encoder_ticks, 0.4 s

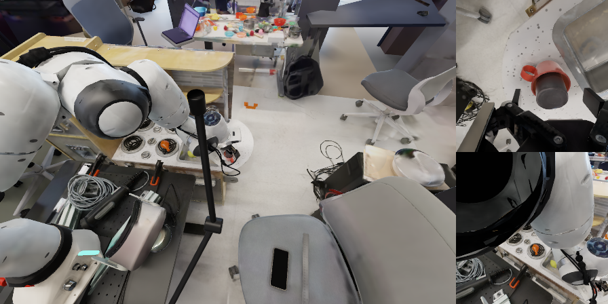R joints -34 60 0 -102 9 179 -10, 551 -392 54, 24 -15 -96, 54 84 0, 87. Camera 23 -467 834, 56 9 -82, 16 -99 1
1658,2728,2045,893,2148,4084,1938,87

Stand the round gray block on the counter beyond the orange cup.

1659,2728,2042,895,2147,4076,1939,88
